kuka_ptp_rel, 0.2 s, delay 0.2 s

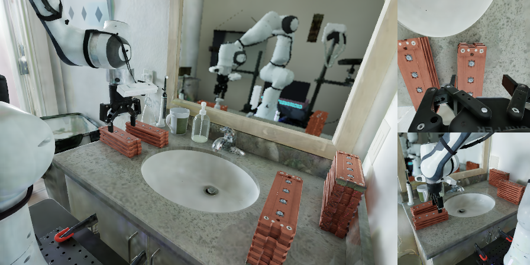R joints 18 -3 8 -140 0 137 -61, 429 206 94, 1 -1 -100, -100 8 -1, 88. Camera -44 -374 401, 81 45 -38, 52 -85 11

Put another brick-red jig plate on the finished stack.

PTP_REL {A1 0.20, A2 0.88, A3 -0.11, A4 0.04, A5 -0.28, A6 0.82, A7 0.32}
